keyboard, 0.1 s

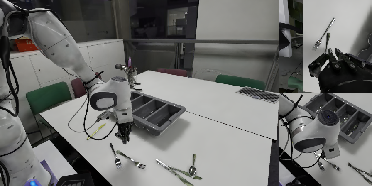R -105 543 590, -1 100 0, 49 1 87, 20. Camera 639, -3 42 91, 100 6 0

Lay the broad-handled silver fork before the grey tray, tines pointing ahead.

> d1 f1 s6 e1 x1
